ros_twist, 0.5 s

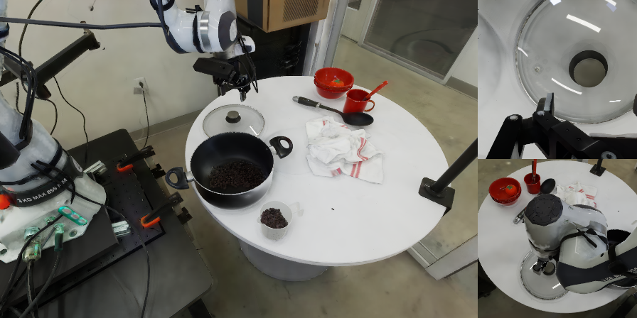R 560 172 126, 7 -2 -100, -36 93 -4, 83. Camera 158 -479 634, 36 57 -74, 82 -57 -4

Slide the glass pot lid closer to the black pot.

twist: {linear: {x: 0.004, y: 0.000, z: 0.000}, angular: {x: 0.02, y: 0.03, z: -0.04}}
gripper: {position: 0.083}
